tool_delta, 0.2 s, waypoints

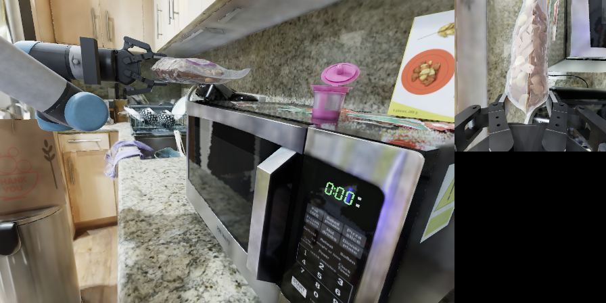R -166 -37 593, 97 1 23, -1 100 -1, 47. Camera 322, 2 27 96, 100 -6 0

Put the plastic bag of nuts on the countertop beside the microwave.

R470468461501504500460
